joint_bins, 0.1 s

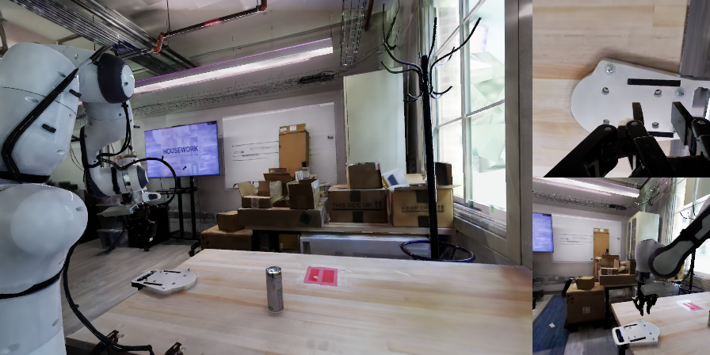R joints 2 15 27 -126 -21 138 40, 493 249 195, 5 -8 -100, -2 100 -9, 32. Camera -212 -494 472, 95 30 -4, 30 -95 -6

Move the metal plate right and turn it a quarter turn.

131 137 126 135 125 130 132 93
